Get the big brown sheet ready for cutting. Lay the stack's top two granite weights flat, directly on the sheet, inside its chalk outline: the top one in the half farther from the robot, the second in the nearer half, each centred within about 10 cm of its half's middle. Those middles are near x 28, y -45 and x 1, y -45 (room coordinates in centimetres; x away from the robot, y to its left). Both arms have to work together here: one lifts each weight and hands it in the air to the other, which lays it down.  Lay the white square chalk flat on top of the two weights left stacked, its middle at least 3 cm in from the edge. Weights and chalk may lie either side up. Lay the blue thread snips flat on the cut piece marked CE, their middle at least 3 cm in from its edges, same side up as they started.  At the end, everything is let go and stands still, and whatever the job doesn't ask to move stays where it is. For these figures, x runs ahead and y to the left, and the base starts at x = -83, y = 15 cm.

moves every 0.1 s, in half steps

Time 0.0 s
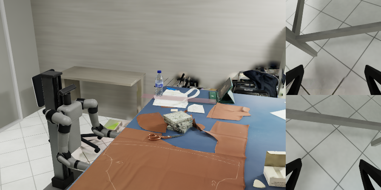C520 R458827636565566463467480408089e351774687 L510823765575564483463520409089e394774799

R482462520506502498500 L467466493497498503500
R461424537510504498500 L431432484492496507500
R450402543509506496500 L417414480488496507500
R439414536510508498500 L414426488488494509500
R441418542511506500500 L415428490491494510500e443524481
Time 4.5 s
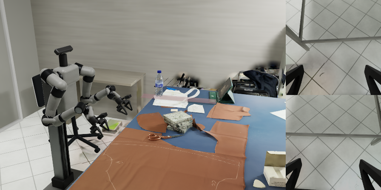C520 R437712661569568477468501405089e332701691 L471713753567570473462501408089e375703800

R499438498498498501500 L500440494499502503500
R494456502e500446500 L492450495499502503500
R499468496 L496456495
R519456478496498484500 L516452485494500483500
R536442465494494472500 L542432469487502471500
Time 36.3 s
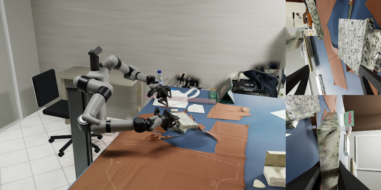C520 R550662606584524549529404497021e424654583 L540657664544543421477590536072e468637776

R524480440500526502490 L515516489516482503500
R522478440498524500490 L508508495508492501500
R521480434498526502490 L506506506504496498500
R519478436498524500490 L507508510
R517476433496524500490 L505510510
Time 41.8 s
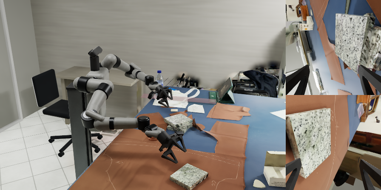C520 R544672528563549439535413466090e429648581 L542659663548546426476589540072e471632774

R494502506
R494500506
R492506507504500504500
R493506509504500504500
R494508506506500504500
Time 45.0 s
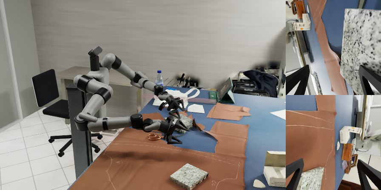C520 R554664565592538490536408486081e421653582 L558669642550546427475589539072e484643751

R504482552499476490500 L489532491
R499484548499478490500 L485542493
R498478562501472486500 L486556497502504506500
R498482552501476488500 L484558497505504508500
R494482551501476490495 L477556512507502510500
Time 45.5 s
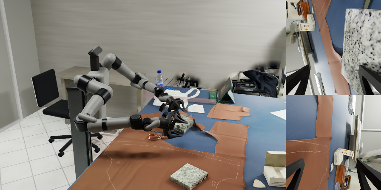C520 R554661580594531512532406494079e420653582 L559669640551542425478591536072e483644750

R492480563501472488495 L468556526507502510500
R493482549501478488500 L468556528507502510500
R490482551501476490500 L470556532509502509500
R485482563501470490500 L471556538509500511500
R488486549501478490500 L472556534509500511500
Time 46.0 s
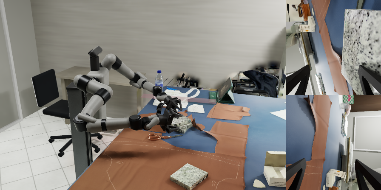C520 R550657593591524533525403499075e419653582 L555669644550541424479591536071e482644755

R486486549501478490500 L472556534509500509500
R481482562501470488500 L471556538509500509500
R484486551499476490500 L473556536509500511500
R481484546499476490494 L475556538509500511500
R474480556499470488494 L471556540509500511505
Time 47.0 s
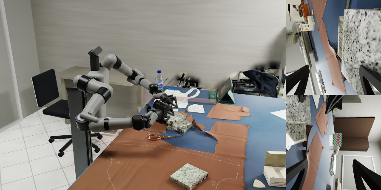C520 R538652621570512571511401506068e422652582 L549669655550541424480591536073e476640765

R463484547501472488495 L481510515509500511500
R471490536501478490500 L485506511509500509500
R491492513500492494500 L490480505506500506500
R500494500 L492454503
R500496498 L476460524498502498500
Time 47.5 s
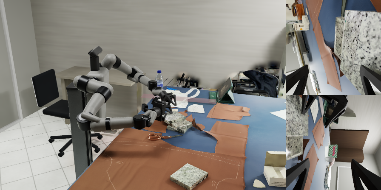C520 R534651627561509579506400507064e423652582 L547665657548547426475589539075e475636768

L465476543494502494500
L460504553494500496500
L471512534
L472506522498502500500
L473498520496502498500
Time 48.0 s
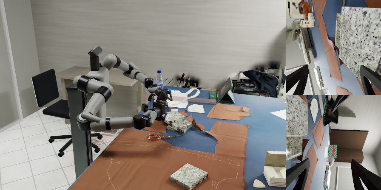C520 R534651627561509579505400507064e423652582 L541663668551542425478591535075e468631777

L471500520
L475506518496504500500
L477502510
L481502507
L478498506498502500500
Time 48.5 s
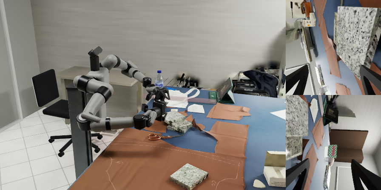C520 R534651627561508579505400507064e423652582 L538663673551540424479592533075e464629780

L478500506496504498500
L480504505
L484504505
L484500497
L485498493
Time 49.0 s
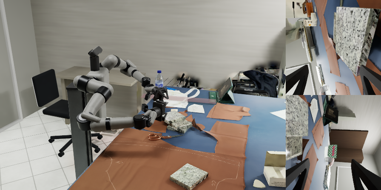C520 R534651627561508579505400507064e423652582 L537663675552538423480592532075e462627782

L487500491
L489500493
L489500493
L489500493
L491500493
L494500496
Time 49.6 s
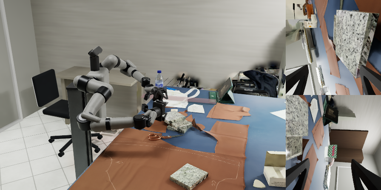C520 R534651627561508579505400507064e423652582 L536663674550538423479592532075e461628782

L496500496
hold
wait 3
L498516500494500496500
L496536500489500493500
L494554502488502495500
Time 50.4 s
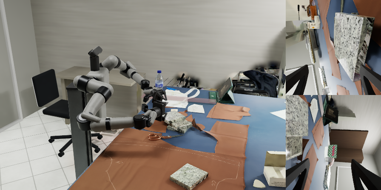C520 R534651627561508579505400507064e423652582 L534667674551532420483595528075e461631782

L500554504488502495500
L502546502487500493500
L498548500487500493500
L507530483492500497500
L520512468
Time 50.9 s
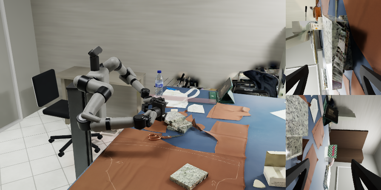C520 R534651627561508579505400507064e423652582 L534678672551523417487597519075e461641779

L529494458
L533496461
L535496463
L533496461
L524494478502498498460
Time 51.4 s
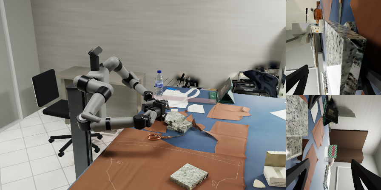C520 R534651627561508579505400507064e423652582 L539678662550522416487598518068e467648772

L516494495502498498460
L512498505502498498460
L512492505500498498460
L512488503500498498474
L510496505502498500478
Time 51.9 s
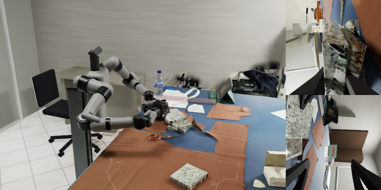C520 R534651627561508579505400507064e423652582 L540677662550522416489598519022e468648771

L504500504502498500479
L504500504502498500479
L504500502
L502470504
L501440508
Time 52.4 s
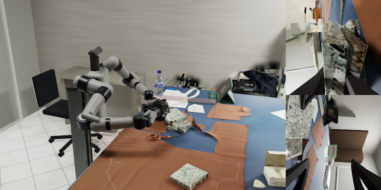C520 R534651627561508579505400507064e423652582 L540676662550525417486597521022e468646772

L499416510
L500398506496500494490
L502412496491502491490e499480510
L501434488491504487490e502496502
L497464488493502490490
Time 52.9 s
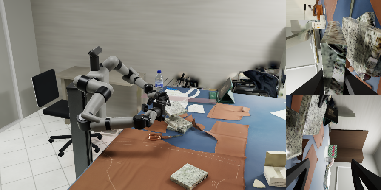C520 R534651627561508579505400507064e423652582 L541667665552527419485596522021e467641776

L493476486494504494490
L495466486491504493490
L499460488491502493490
L497466488493502492490
L497474488496504494490
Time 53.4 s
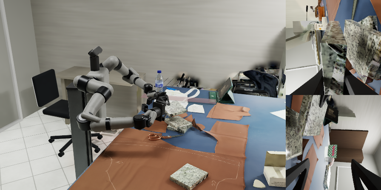C520 R534651627561508579505400507064e423652582 L540664664551524418486597520021e467641775

L500486494
L502494500
hold
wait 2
R489498517502490500500 L488490505496512500490
R476496534504480498500 L475480508492526499490
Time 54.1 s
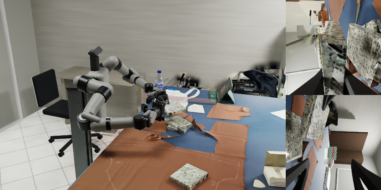C520 R532651629557508581505400506064e424651582 L538662663545521413490598519021e467640776

R471492540504478498500 L471474512490532499490
R473490538504480498500 L473478518490530499490
R469490540504478498500 L471480520490530501490
R467490541504476498500 L467478519490532501490
R469490538504476498500 L469476520490532499490
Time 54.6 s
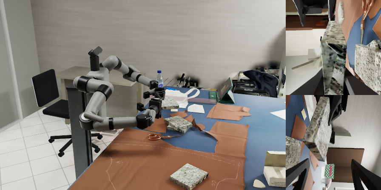C520 R524650639540504591503400503064e427651582 L529656667517513402496599512021e467638777

R469490538504478498500 L469474520490530501490
R472490530504480498500 L471474518490528501490
R474492526504482498500 L473476514490526501490e506518494
R479492520504486498500 L481480511490520501490e503524492
R491496511502494498500 L488494505494510504490
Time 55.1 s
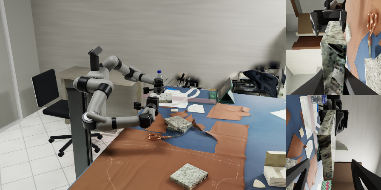C520 R517648645526501597501400501064e430651583 L523650671496506400501600506021e469639775

R493498509502494500500 L486506505496508506490
R491496511502492500500 L489500509496510504490
R489496511502492500500 L489494509494510504490
R491496509500494498500 L491488509494508504490e500522494
R489498509500494500500 L489488509494510502490e500524494
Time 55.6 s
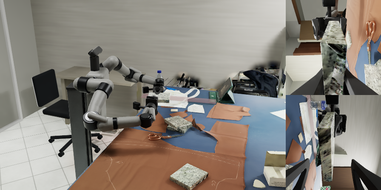C520 R515648647521500598500400500064e431651583 L521649673488504401502600504021e469641774

R489498511502492500500 L486492507494510504490
R491498509502494500500 L486500501496508506490
R498496504 L496500502496502506490
hold
hold
hold
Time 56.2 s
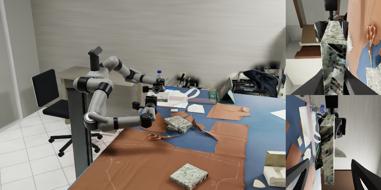C520 R514648649518499598500400499064e432651583 L519648674484503401501600503021e469642774

hold
hold
hold
hold
hold
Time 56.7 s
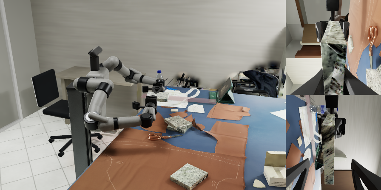C520 R514648649518499598500400499064e432652583 L519648674484501401499600501021e469642774

hold
R503502520
R509502535
R509502539
R506498522
R505498518496500498492
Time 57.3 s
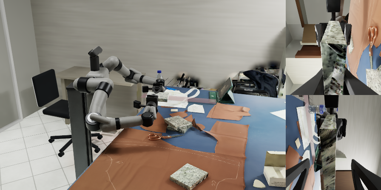C520 R515648654518498598501400498062e434654585 L519648674484501401499600501021e469642774

R505502520496500498492
R504500522
R503500518
R503500518
R505502518
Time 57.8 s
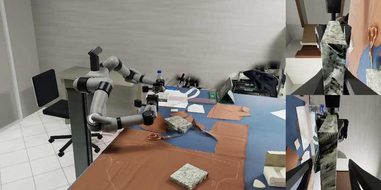C520 R516648659517499598500400499055e435655586 L519648674484501401499600501021e469642774

R503502518
R503500512
R500500506498500500460
R502500504498500500460
R500500502498500500460
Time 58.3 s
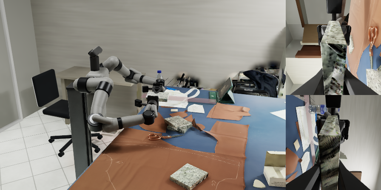C520 R517648660517499598500400499021e436655586 L519648674484501401499600501021e469642774

R500500502498500500480
R500500502500500500480
R500498502500500500480
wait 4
L500500498502500498535
L500500498502500498535
L500502498502500498530
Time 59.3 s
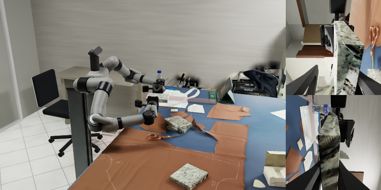C520 R517651661518502598501400502021e436655586 L519647674484500401499600500051e469642774

R498488500 L498506500502500500509
R498486498 L500508500
R500486498 L500508500
R500486498 L500508502
R500486498 L500508502
R500488498 L500508502
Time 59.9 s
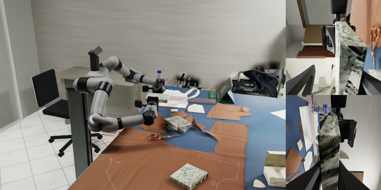C520 R517650661518501598501400501021e435655586 L519647674483500401499600500056e469642774

R496492470 L506508530
R492494440500502500490 L512506557504500502500
R492500422498506502490 L522506577504496504500
R496514422495518508490 L533516560511488511500e486480521
R496518424493526513490 L537518537515482519500e489470517
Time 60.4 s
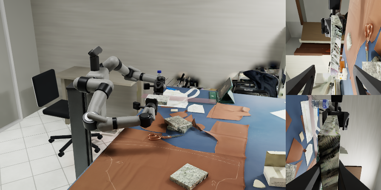C520 R516649646525502597501400502021e429651583 L522648685486503401495600504056e467639777

R495522430491530515490 L540528521522480522500
R493528430491530515490 L543532517526478524500
R493528460495518512490 L531514514517484513500
R493536460493518515490 L527514514515486511500
R494532442489524515490 L533524514519482519500
